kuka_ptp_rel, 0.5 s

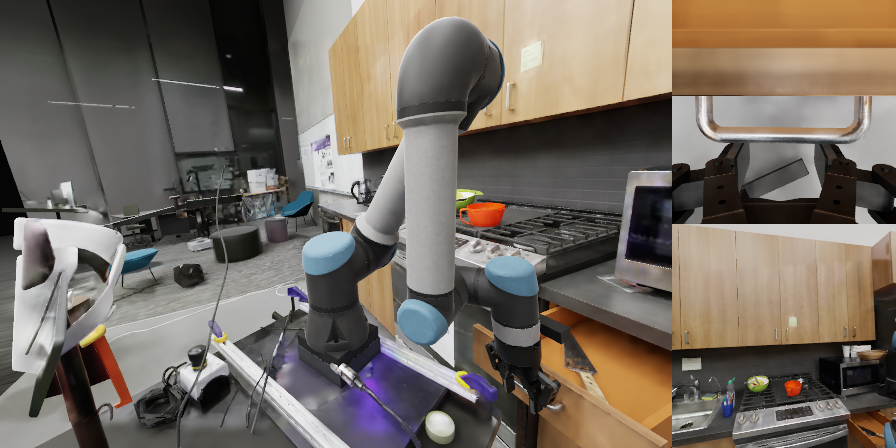R joints -267 -56 148 -186 -81 -61, 186 -335 53, 15 -7 -99, -44 -90 0, 45. Camera -378 -419 551, 68 70 -21, 69 -71 -10

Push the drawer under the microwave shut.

PTP_REL {A1 3.13, A2 1.11, A3 -2.77, A4 0.05, A5 1.30, A6 3.40}
GRIP(45.0)
